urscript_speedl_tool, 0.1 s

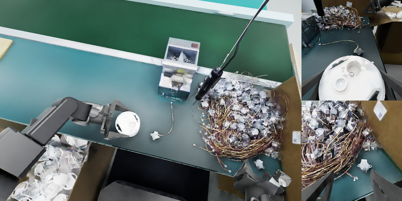R 340 554 0, 47 54 70, 84 -2 -54, 63. L -85 564 155, 94 31 -14, -14 -1 -99, 90. Camera 619, 0 92 40, 100 0 0

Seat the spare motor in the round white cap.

speedl(in_tool([-0.005, 0.013, 0.010, 0.00, 0.03, 0.02]), a=5) # right
rq_move(92) # right
speedl(in_tool([0.000, 0.000, 0.000, 0.00, 0.00, 0.00]), a=5) # left
rq_move(46) # left
